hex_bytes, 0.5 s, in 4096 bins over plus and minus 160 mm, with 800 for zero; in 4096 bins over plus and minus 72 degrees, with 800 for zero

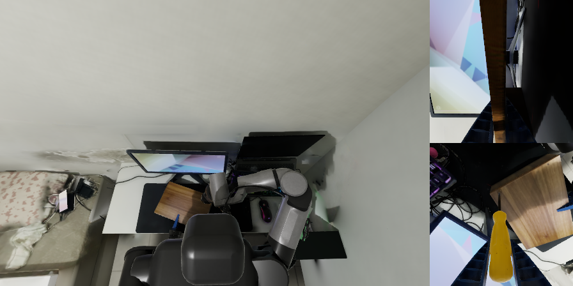R -34 958 230, -17 97 18, -73 0 -68, 27. L -222 1165 139, 14 0 99, 0 100 0, 11. Camera 1239, 0 87 49, 100 0 0

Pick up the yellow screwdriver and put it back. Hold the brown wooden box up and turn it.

7F77F47FC7FD7F0CA7FFF8007F9800800800800FFF
